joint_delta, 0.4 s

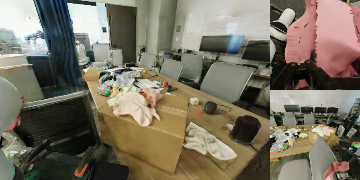R joints 41 -16 16 -152 4 135 112, 227 334 367, 1 0 -100, 85 53 0, 63. Camera -41 -345 632, 87 20 -45, 22 -98 0

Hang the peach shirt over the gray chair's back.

R502499499502506499497508
